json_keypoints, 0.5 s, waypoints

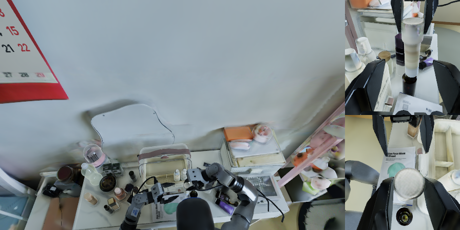R 225 -1 254, -12 75 -65, 99 15 -1, 30. L 217 57 232, 24 -96 -15, -97 -24 -1, 53. Camera -64 76 1107, 65 -4 -76, -7 -100 -1
{"right": {"points": [239.6, -90.9, 332.3, 200.6, -5.0, 254.1, 250.0, 2.5, 253.6]}, "left": {"points": [188.4, 172.5, 249.3, 181.2, 48.6, 231.6, 252.1, 65.9, 232.1]}}

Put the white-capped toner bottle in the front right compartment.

{"right": {"points": [240.3, -92.4, 335.1, 218.3, -2.8, 257.8, 238.1, -0.1, 257.9]}, "left": {"points": [188.7, 173.0, 249.3, 181.6, 49.0, 231.6, 252.7, 66.5, 232.0]}}
